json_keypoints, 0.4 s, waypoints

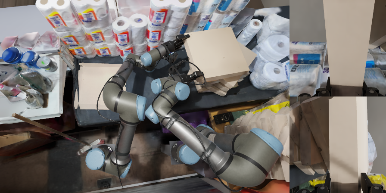R 442 -348 525, 34 -87 -36, 5 -37 93, 47. L 702 -308 524, 45 -89 0, 0 0 -100, 39. Camera 78 3 1381, 28 -3 -96, -5 -100 2
{"right": {"points": [400.7, -244.0, 568.2, 439.8, -335.9, 493.6, 443.4, -360.5, 556.0]}, "left": {"points": [647.6, -201.2, 523.6, 701.9, -308.2, 493.9, 701.9, -308.2, 553.1]}}

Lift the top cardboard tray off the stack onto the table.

{"right": {"points": [397.8, -244.0, 568.6, 436.1, -331.7, 483.4, 440.9, -364.6, 566.7]}, "left": {"points": [647.5, -200.7, 524.3, 702.0, -307.6, 514.4, 702.0, -307.6, 534.4]}}
